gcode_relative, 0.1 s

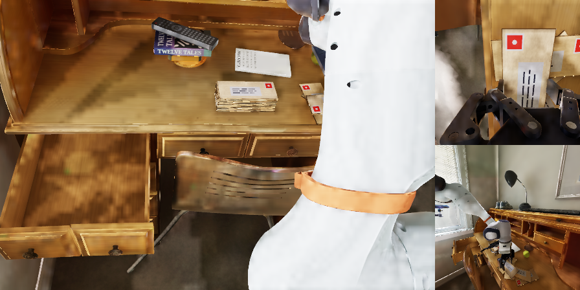R 519 -402 36, 4 -8 -100, 98 -19 6, 69. Camera -70 233 713, 58 -29 -76, -32 -94 11

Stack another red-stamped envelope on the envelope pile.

G91 G1 X2.6 Y4.2 Z13.7 A1.2 B0.6 C0.0 S40.4
